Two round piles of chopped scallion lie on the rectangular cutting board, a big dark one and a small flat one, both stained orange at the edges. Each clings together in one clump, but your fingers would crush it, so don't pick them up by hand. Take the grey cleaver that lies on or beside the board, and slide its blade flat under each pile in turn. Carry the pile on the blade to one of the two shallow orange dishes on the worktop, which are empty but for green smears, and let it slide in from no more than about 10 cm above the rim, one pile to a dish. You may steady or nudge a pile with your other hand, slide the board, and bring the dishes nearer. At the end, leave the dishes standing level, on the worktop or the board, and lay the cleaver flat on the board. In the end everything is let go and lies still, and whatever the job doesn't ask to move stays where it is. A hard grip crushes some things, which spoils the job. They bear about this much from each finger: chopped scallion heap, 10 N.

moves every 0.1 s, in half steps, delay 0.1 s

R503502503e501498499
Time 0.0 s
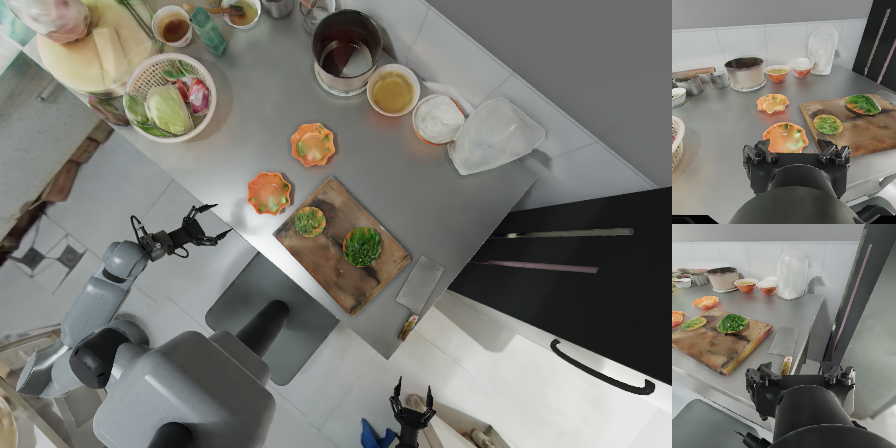C587 R561765148527557577595498468090e454747076 L416763275570556544553500415089e317724168

R505506512499496496500e505494493
R512510525500494492500e509488483
R515516538501492489500e512482475
R515522549502488487500e518476470
R511524560505488487500e524472464
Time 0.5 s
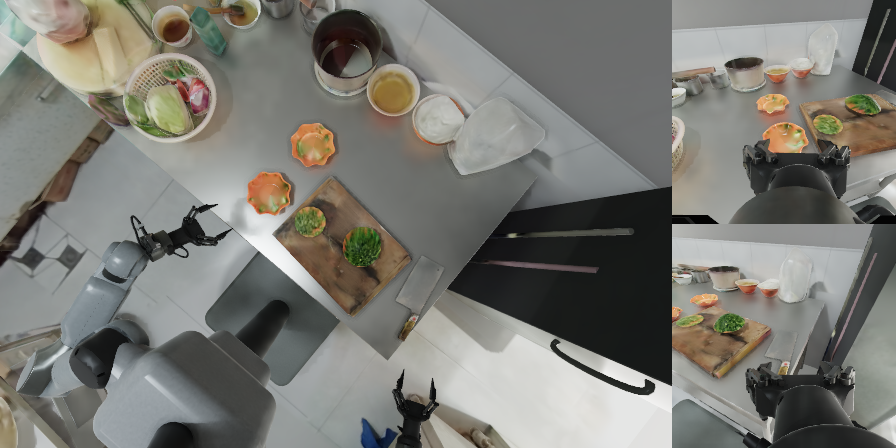C587 R564767155528554579596491472090e456745073 L416763275570556544553500415089e317724168

R507530567508490488500e526466460
R500532571510490488500e529462457
R494536571513492491500e535458458
R487540566514496495500e537456458
R482544557516500499500e537454461
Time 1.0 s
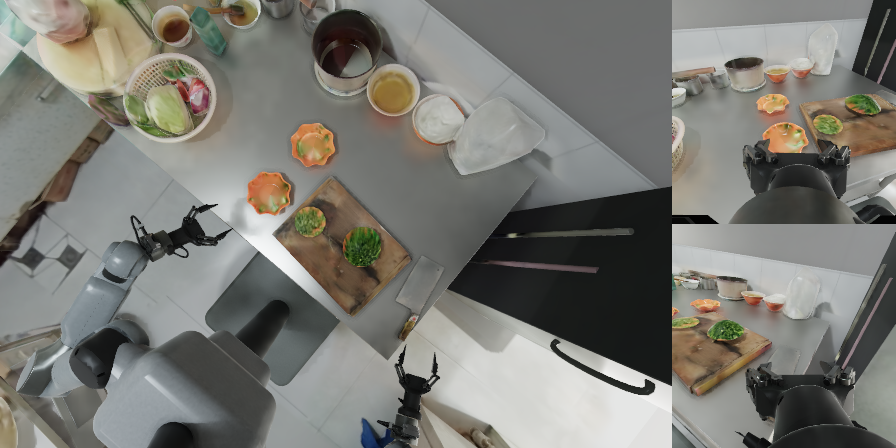C587 R567772174529539587595482476090e464735063 L416763275570556544553500415089e317724168

R477548543515506502500e539452462
R476554527515510505500e538450465
R474560510514512509500e540452469
R476566492511516512500e538454473
R478566476506518513500e536458478
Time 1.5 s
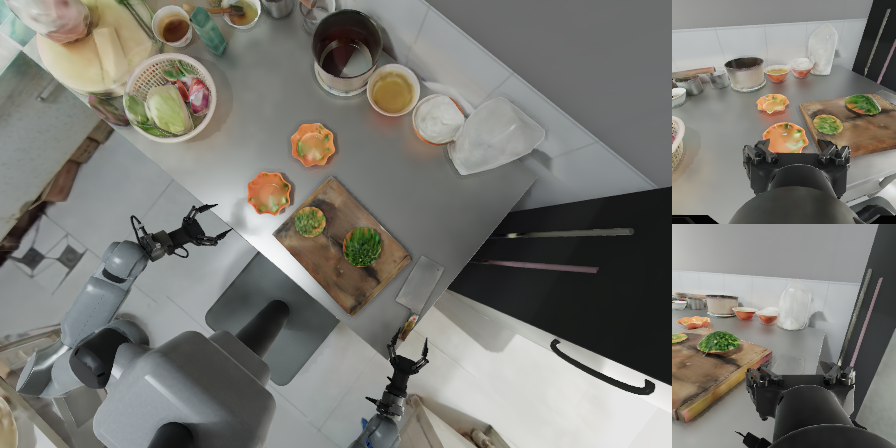C587 R564783180540525588592490462090e473724055 L416763275570556544553500415089e317724168

R480566467504518513500e532462482
R483560461502518511500e530466486
R485554460499516511500e525472488
R487540468500510508500e517480492
R492524480498506504500e512488495
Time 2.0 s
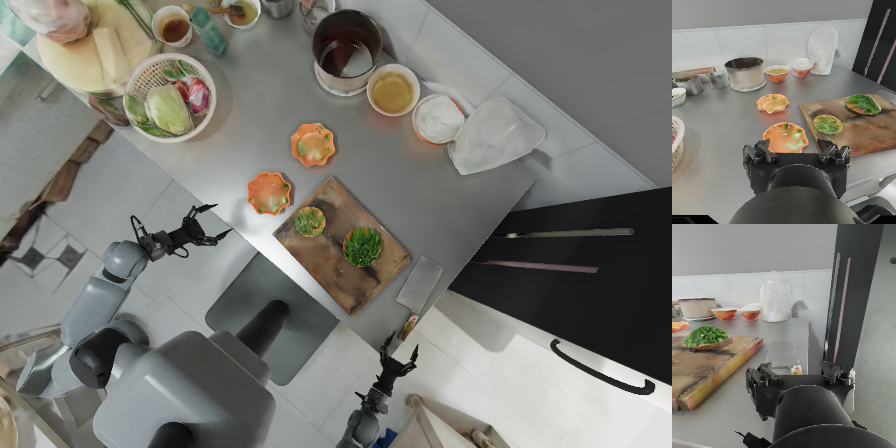C587 R561794172550526582586499448090e479717052 L416763275570556544553500415089e317724168

R496512490e506494497
R497504497
hold
hold
hold
R501500499500500500460 L505504509501504501460
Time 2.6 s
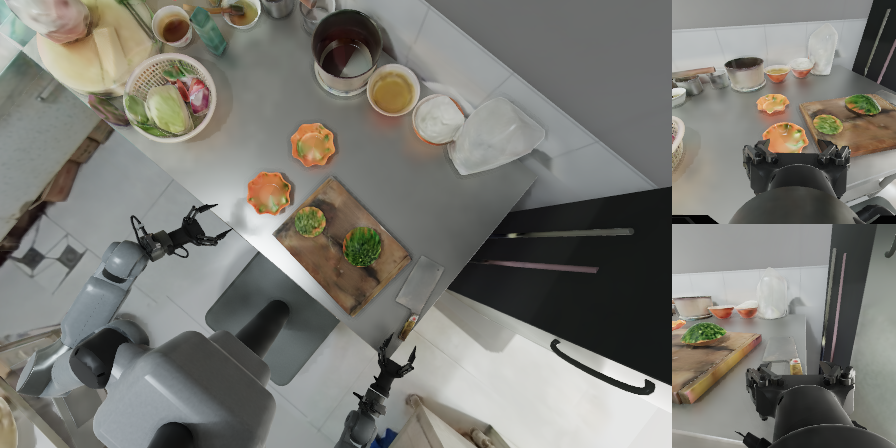C587 R560797171551528581585500447090e480716051 L416763275570556544553500415089e317724169

R501500499500500500460 L512508519506506503460
R501500499500500500471 L512510522506506503460
R500500500500500500490 L512512522504506502479e478490547
L513512523506506503491e473486554
L510516520504508504500
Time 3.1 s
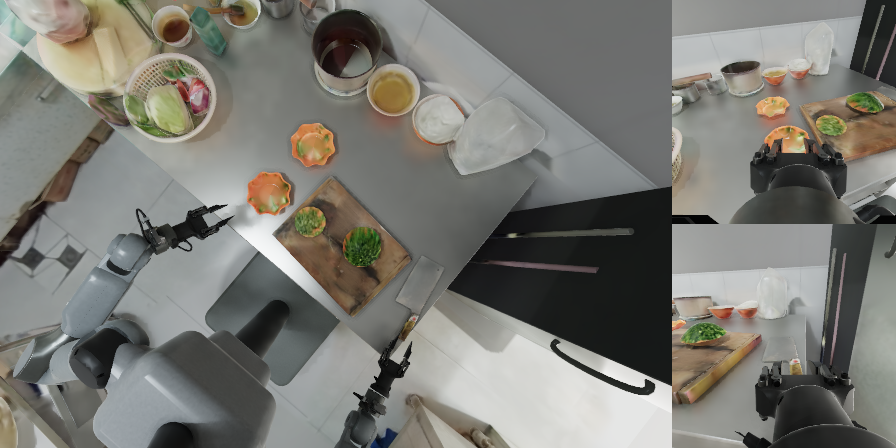C587 R560797171551528581585500447050e480716051 L419765280571555543548506413039e314724178

L513514520506508503500
Re490506501 L513512526507506505500
Re487508501 L514512525506506503500e485492552
L513510523506508503500e483486553
L510516520504508504500
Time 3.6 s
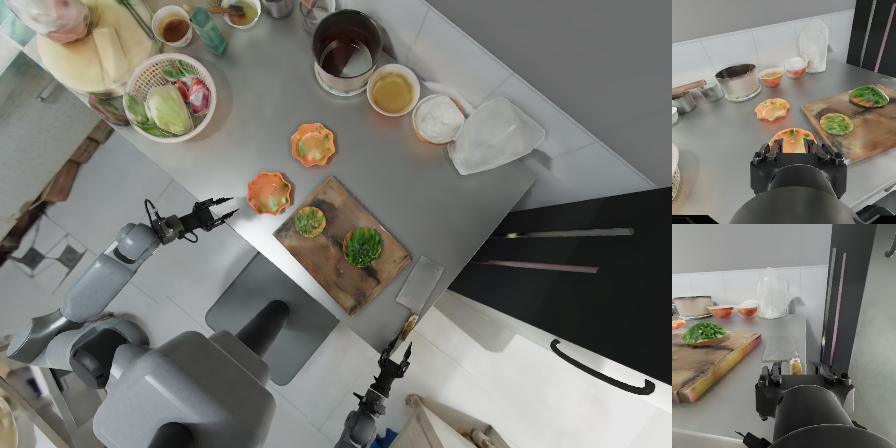C587 R560797170551528581585500447050e479717052 L423768286573555541542512410039e311723189

L512514525504506504500
L513512526506506503500
L513512526506508503500
L512514525506508503500e493488549
L512512525507506505500e492486548
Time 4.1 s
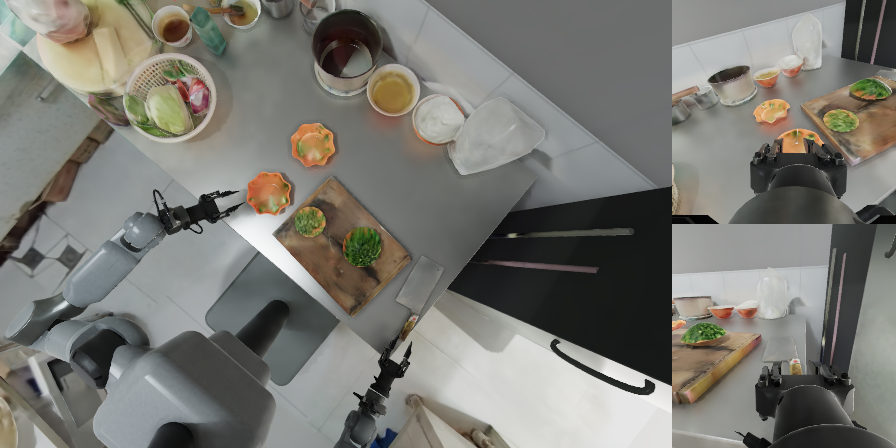C587 R560797171551528581585500447050e479717052 L427771292574555539536518408039e310723200

L512514522505506506500
L513510520506508503500
L513510523506508503500
L512514525506506503500
L513512526506506503500
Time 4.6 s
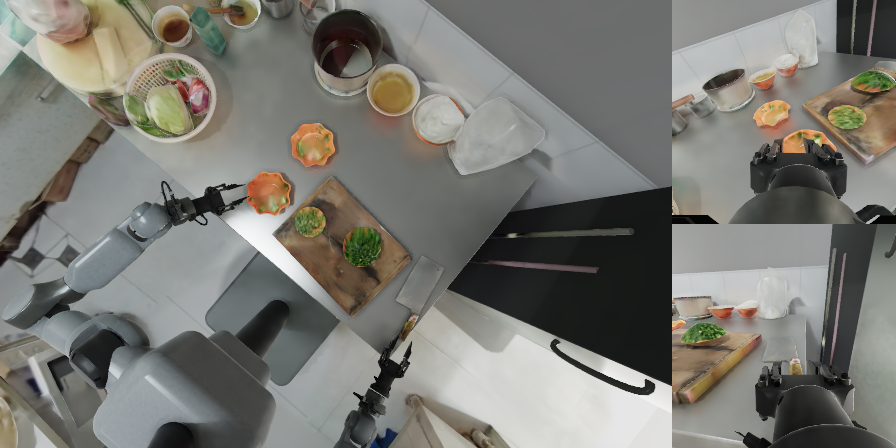C587 R560797171551528581585500447050e479717052 L430773297574555537529523407039e310721211

L512514525506506503500
L513512526507508505500
L512514525504508504500e505492541
Re490506501 L513510526506508503500
Re490506501 L510512523506506503500
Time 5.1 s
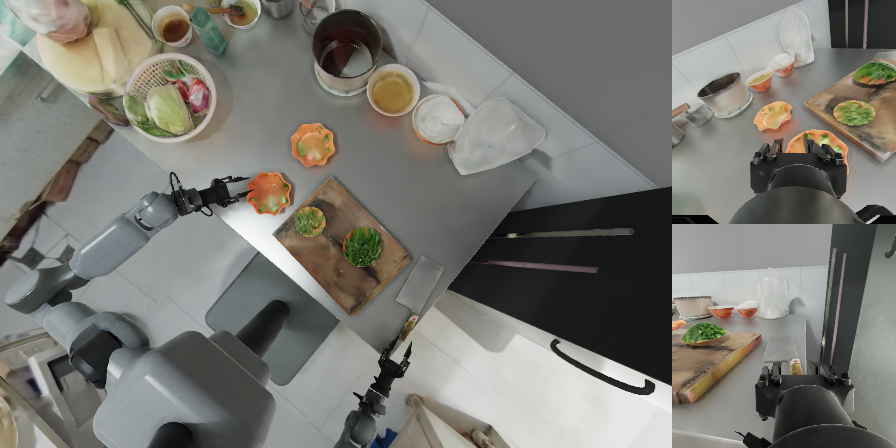C587 R560797171551528581585499447050e478717052 L434776303575556535522529407039e312721220

L510512523507506505500
L513512523507508505500
L513512526507510505500
L512514525507510505500
L510512526508508506500
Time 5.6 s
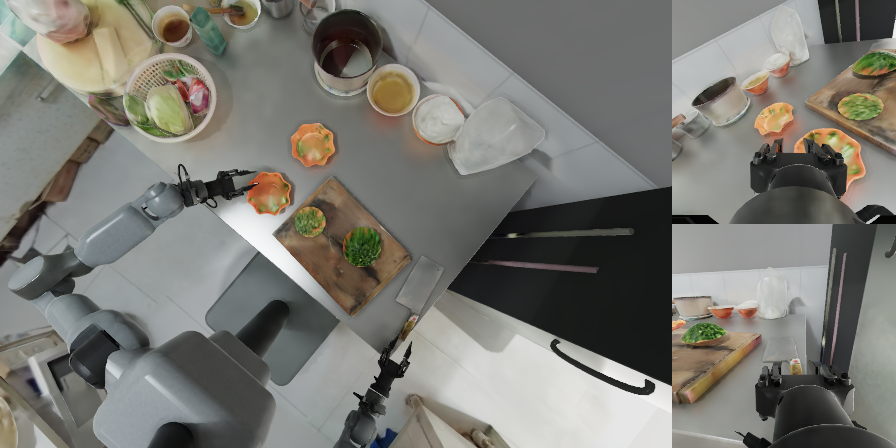C587 R560797171551528581585500447050e477718052 L437779309576556533514535407039e314720228

L512512525508508506500
L508506515504506502500
L506508516507510505500
L510512520512516508500
L511510527517518509500
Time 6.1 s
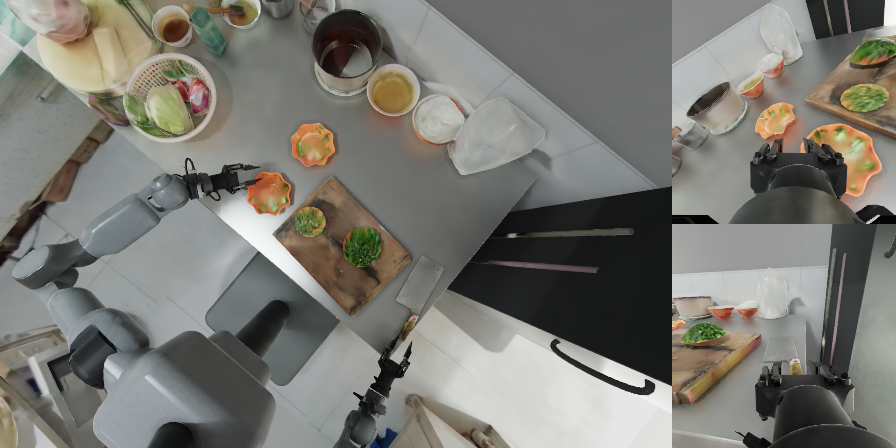C587 R560797171551528581585500447050e477718052 L440781314577557530503543410039e317719235

R501502501 L510514526516520512500
R503504503 L510512526518522511500
R503504503 L508508520512516508500
R504506507 L506510519514516509500
R507510510 L510510523518522511500
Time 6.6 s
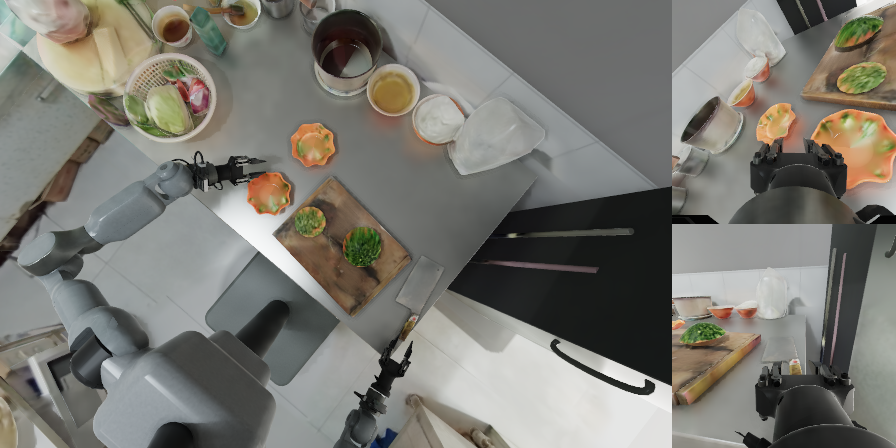C587 R561797171551528581585500447050e478719053 L443784318576560524483555419039e322718243

R505508509 L506508519512516508500
R509510513 L506508522512514508500
R512514519 L510512520518522511500
R511510515 L509506519514516506500
R512510516501498501500 L508508517511514506500
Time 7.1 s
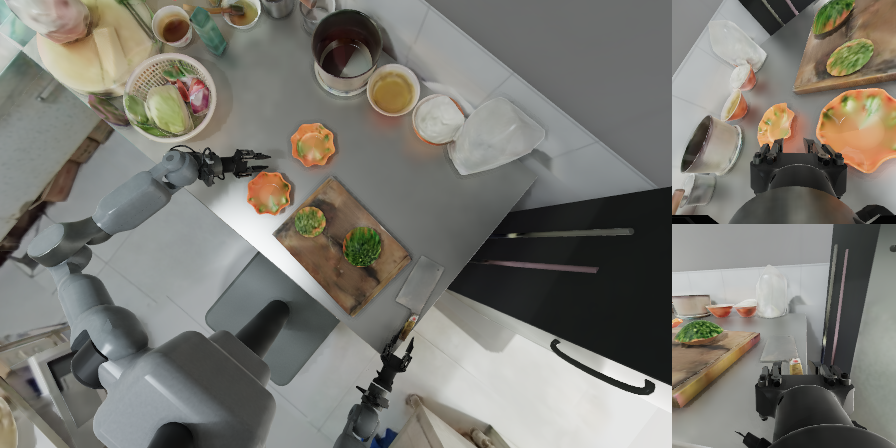C587 R563800175551527581585500447050e480723055 L445785323575562520465564431039e327719248

R513514518 L509510519515518511500
R515512516 L510508520514516509500
R513512518 L512508519514518506500
R513514520 L509510519515518508500
R512512519 L508508520514516509500
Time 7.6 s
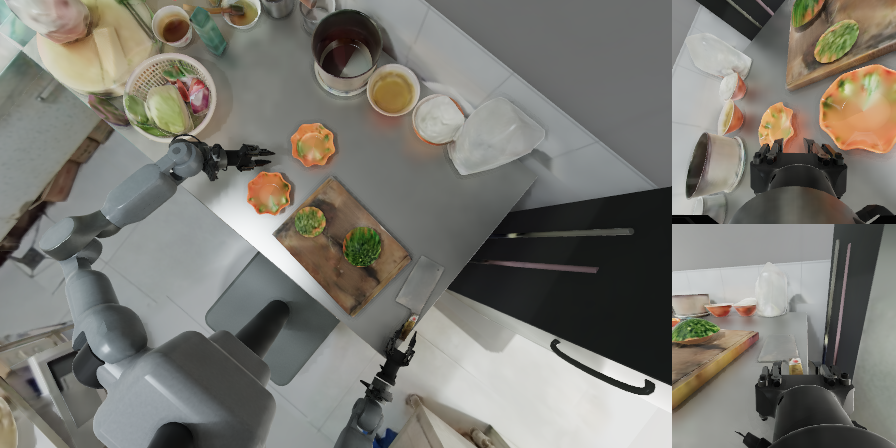C587 R566803179550528582585500447050e482727058 L448788327573566516449569448039e332721252

R512512516 L511508517512516508500
R511512515e492526518 L509508516512516508500
R509512513e489528518 L506508516511514506500
R509506510501500499500 L506506513510510505500
R508506509 L506506513508510506500
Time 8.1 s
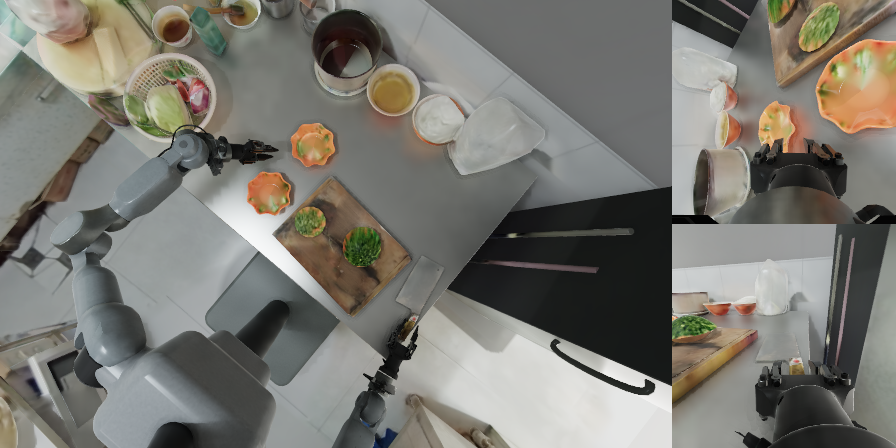C587 R569806182550528582585500448050e482732062 L450790331571569514439570463039e337723256

R505508509 L507504510508512506500
R504508507 L506504513508510503500
R504506507e487518512 L507506510508508503500
R504504507e484518512 L505506509507508505500
R506502503 L505502506506508503500
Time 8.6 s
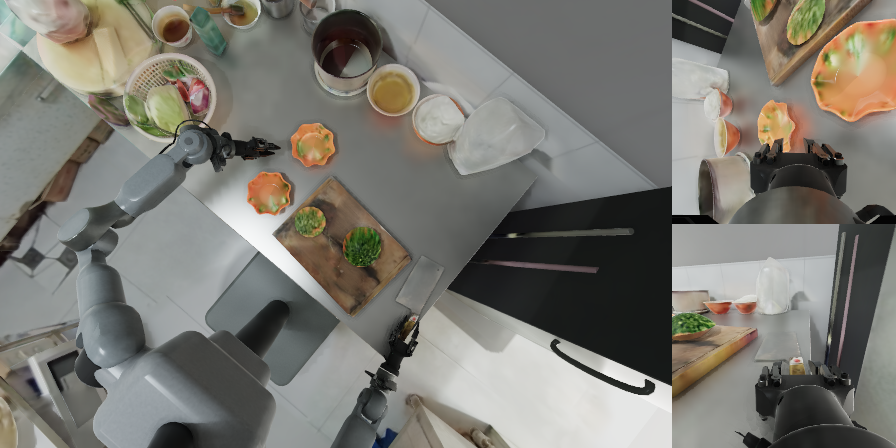C587 R570807184550527582586500448050e481735064 L451791333569571513433569475039e340724258

R504504502 L505502509506506503500
R503504503 L505504509506508503500e506488513
R503504503 L507504507506508503500e506486516
R501504504 L499506511507508505500
R501506504e488512508 L501504510507508505500
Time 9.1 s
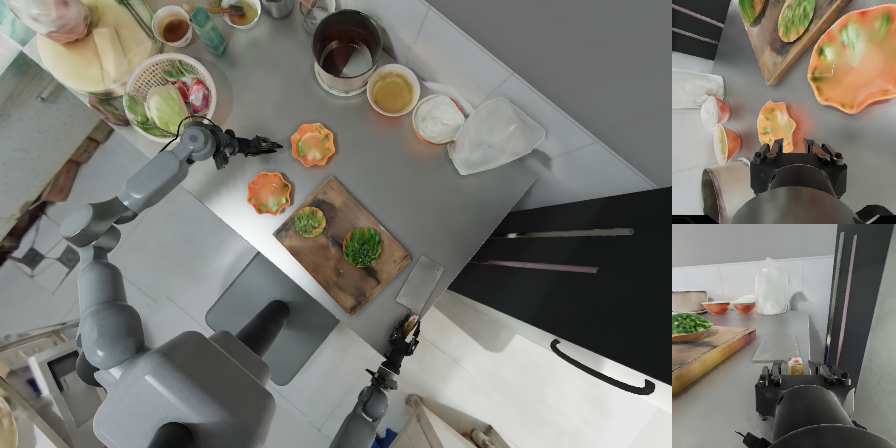C587 R571808185550527582585500448050e480737065 L452792335568573511429569484039e343722260

R501506504e487512509 L504504510506506503500
L506502503
L504504504504506502500e504484513
R501502501 L504504507507508505500e505482517
L498504510505506506500
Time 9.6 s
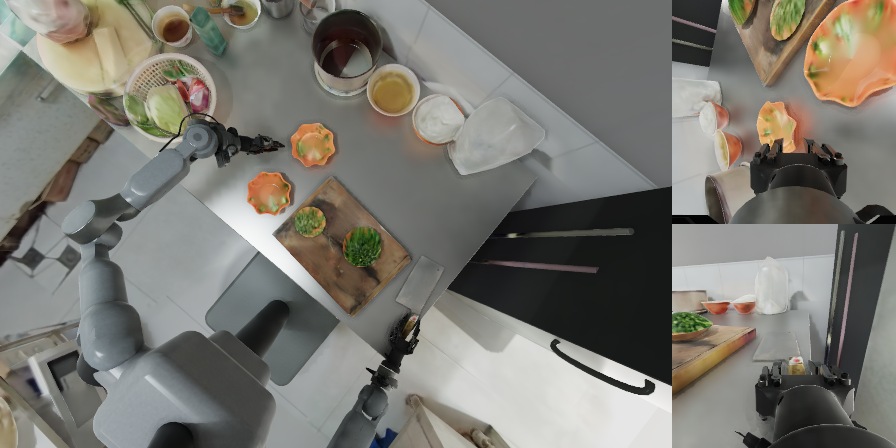C587 R571809186550527582586500448050e479738067 L454793337566574511427567491039e344721262

L498500504
hold
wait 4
R500502500 L510508502
R501504501 L517516504
R501504501 L521520502
